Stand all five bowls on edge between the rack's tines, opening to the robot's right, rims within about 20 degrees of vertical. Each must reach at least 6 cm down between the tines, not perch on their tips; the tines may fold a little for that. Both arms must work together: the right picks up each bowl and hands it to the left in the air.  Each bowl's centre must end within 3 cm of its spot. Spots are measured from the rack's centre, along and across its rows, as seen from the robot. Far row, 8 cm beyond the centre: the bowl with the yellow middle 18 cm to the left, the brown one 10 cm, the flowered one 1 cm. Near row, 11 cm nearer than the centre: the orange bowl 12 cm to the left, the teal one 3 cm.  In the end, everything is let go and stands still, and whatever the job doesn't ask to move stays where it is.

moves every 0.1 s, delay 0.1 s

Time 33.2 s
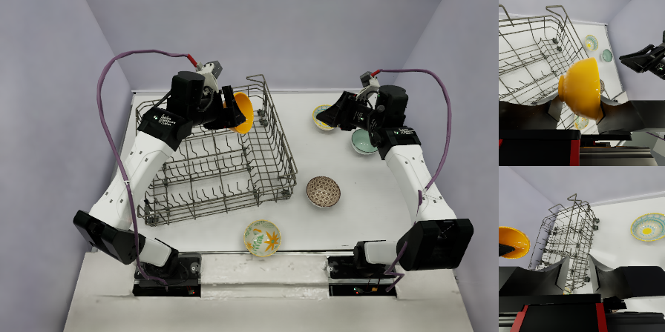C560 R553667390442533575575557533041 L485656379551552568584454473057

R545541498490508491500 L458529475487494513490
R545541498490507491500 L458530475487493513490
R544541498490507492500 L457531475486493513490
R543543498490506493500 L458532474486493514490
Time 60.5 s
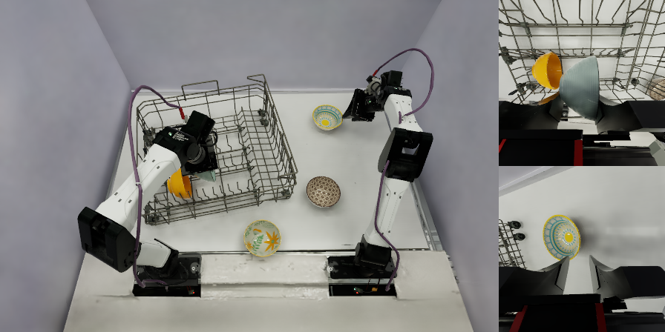C560 R594721434465575556591542500042 L460696360496590543598494521055

R488527521 L502524507493500504490
R486527524 L502526505491500505490
R487524524 L501526504491500505490
R494513520502501498500 L500525502491500505490
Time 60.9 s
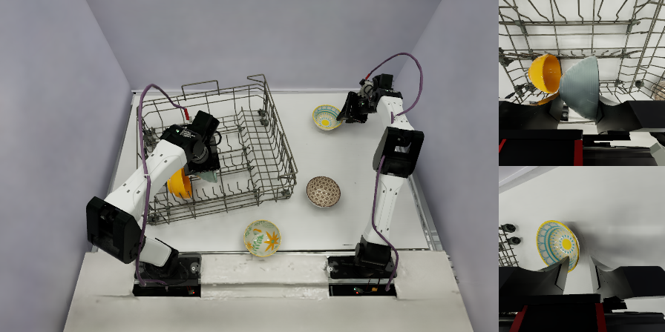C560 R590730439463576554590544500042 L460701361494592538598498521055

R500505514503502497500 L500524502492500505490
R504499508502502497500 L500524500491500505490
R505497505502502497500 L499525500491500505490
R504497504502502497500 L498520499492500504490
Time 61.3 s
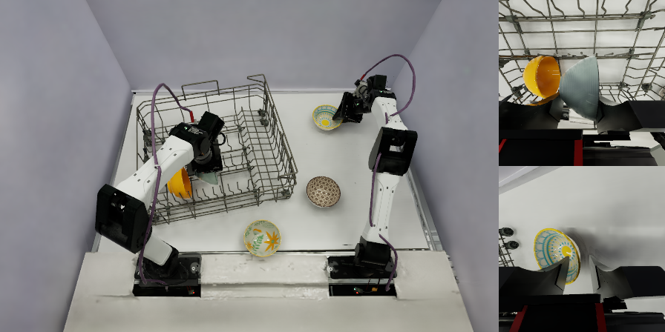C560 R588733442463575554590544500042 L461707362490594532598503521055

R504497504502502497500 L498518498493500504490
R504497504502501497500 L498516497493500504490
R502497503 L498516496493500504490
R501497502 L497515496493500504490
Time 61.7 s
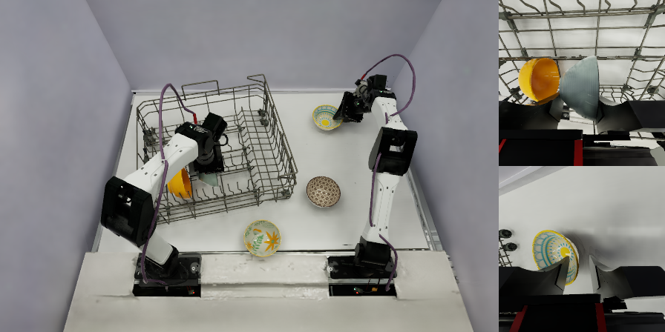C560 R589733442465576555590543499042 L461711363488595528598506520055

R500497501 L497514496494499504490
R499496501 L497514496494499504490
R499497501 L497515496494499504490
R499497500 L496515496493499504490
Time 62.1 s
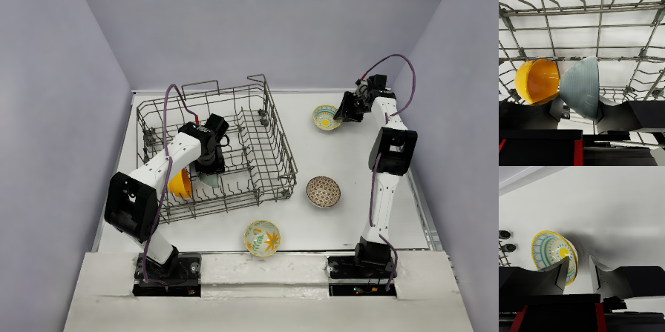C560 R589734443466576555591542499042 L461714363487596525598508520055

R499497500 L496512495494499503490
R499497500 L496509495495499503490
R500497500 L497506495496500502490
R500497500 L497506495496500502490
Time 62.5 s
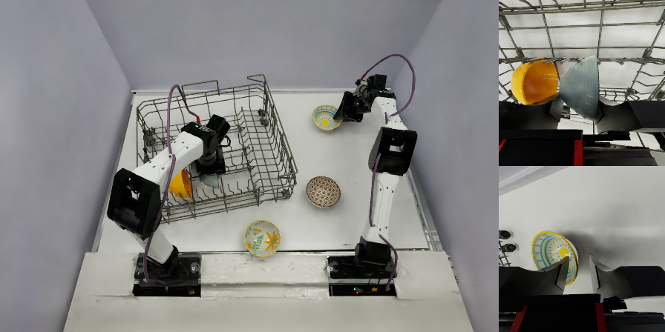C560 R589734443466576555591542499042 L461715363486596523598510520055

R500497500 L497506495496500502490
R500497500 L497506495496500502490
R500497500 L497506495496499502490
R500497500 L497505495497499502490
R500497500 L497503496498499502490
R500497500 L497501496
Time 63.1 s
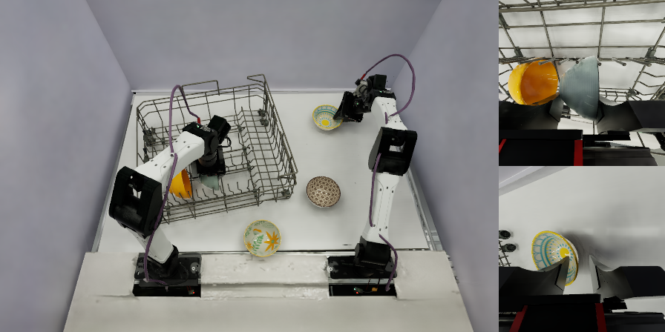C560 R589734443466576555591542499042 L461717362485597521597511520055

R500497500 L497499497
R500497500 L497499498
R499497500 L498499498
R499497500 L498499499
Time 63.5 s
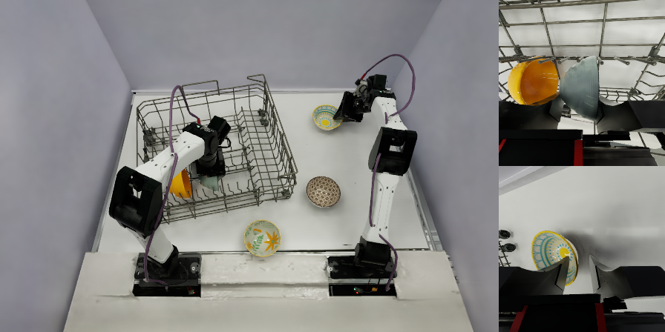C560 R589734443466576555591542499042 L461717362485597520597512519055

R500497500
R500498500
hold
hold
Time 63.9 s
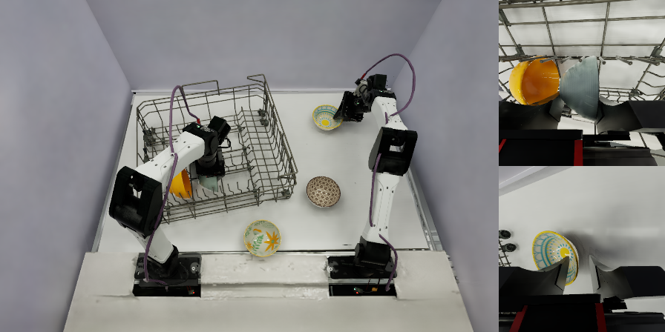C560 R589733443466576556591541499042 L460717361484597519597512520055

hold
hold
R499500500500500500460 L500499501500500500514
R499500500500500500460 L500499501500500500514
R500500500500500500472 L500499501500500500513
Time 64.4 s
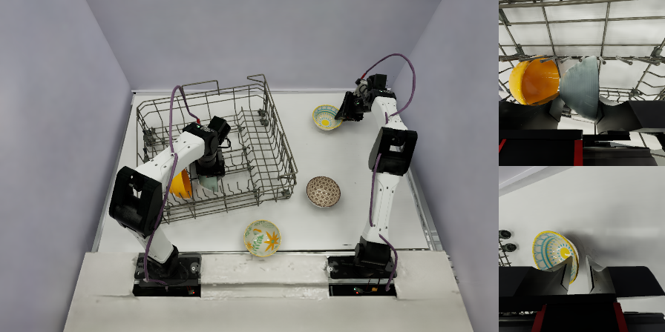C560 R589733443466576556591542499017 L460717362483597519597513520060

R500501500500500500495
R500501500500501500495
R500500500500501500495
hold
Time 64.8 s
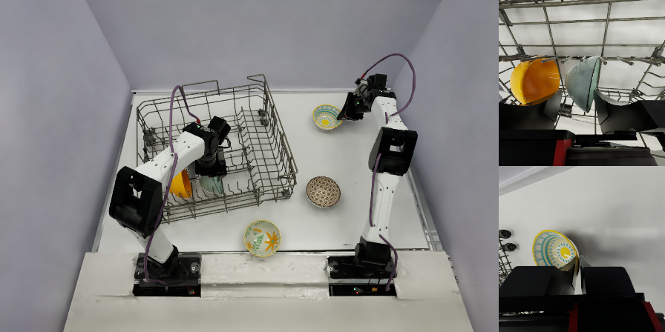C560 R589733443466576556591541500005 L460717361483597519597513520067

R499489500 L502492500
R499478500501500501495 L503484499
R496457499503499503495 L504470499501501499500
R493437500507499505495 L506458498
R487420498512498508495 L505447495503502499500
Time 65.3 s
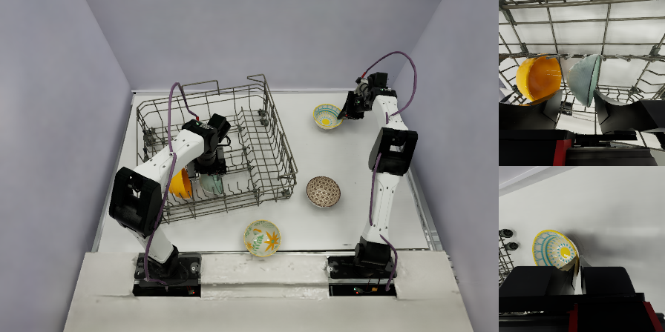C560 R589730442466576555591541500005 L460713362483597519597513520067

R481410494516496512495 L506440491504502499500
R483431495512497511495 L503455490503502500500
R478440491512496513495 L505454492507504501500
R476449490512495514495 L508453494511506501500
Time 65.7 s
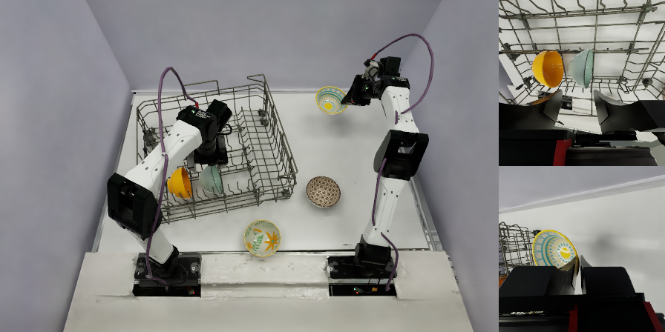C560 R585704441461565565589545508005 L463698362485596524598511519067

R471449485512495516495 L514447499516508501480
R468435484516494517495 L518443503520509500480
R465427486519494516495 L516445505522509500485
R462428486520494515495 L515448507522509501500
